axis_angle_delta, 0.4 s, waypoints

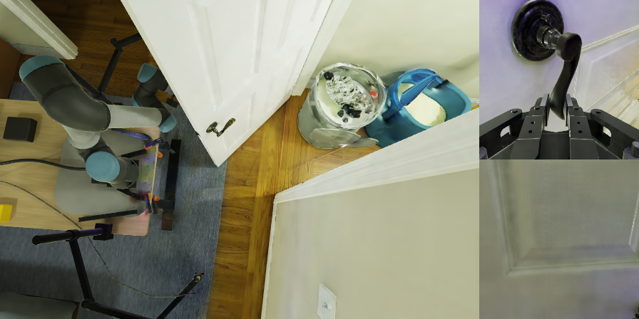R 393 322 150, 80 -16 -58, -48 43 -77, 17. Camera 564 -143 1323, -1 18 -98, 100 5 0

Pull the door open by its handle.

position: -0.2 0.4 0.1; rotation: 0.83 -0.55 0.10 0.2; gripper: 0.0
